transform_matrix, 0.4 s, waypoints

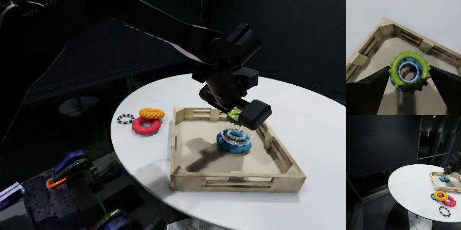R 553 -128 96, 55 -13 -83, -23 -97 0, 64. Camera 132 -323 367, 58 62 -52, 73 -68 -1
matrix: 0.802 -0.234 0.549 0.553 -0.193 -0.972 -0.133 -0.128 0.565 0.000 -0.825 0.096; gripper: 0.064

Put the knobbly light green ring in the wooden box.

matrix: 0.801 -0.238 0.549 0.551 -0.199 -0.971 -0.130 -0.129 0.564 -0.005 -0.826 0.078; gripper: 0.053
